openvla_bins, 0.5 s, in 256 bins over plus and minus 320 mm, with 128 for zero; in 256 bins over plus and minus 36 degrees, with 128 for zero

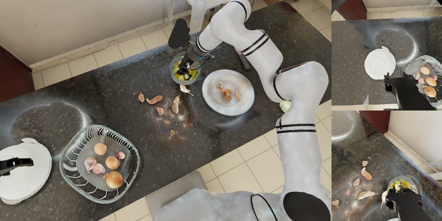R 60 -175 672, -27 12 96, 32 -93 20, 26. L -438 169 473, -7 31 95, 92 -36 18, 61. Camera 645, 0 -36 -93

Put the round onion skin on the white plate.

99 160 115 118 115 74 196 128 128 128 128 128 128 255
